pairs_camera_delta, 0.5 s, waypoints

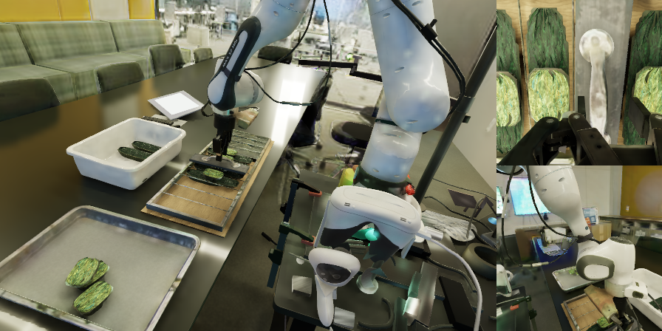R -99 -37 1029, -12 86 50, -28 45 -85, 48. Camera 586, 12 -86 -50

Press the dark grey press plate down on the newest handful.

position x=-8 y=+11 z=+18 rotation rx=+0.4 ry=-0.3 rz=-0.6 grip=-1
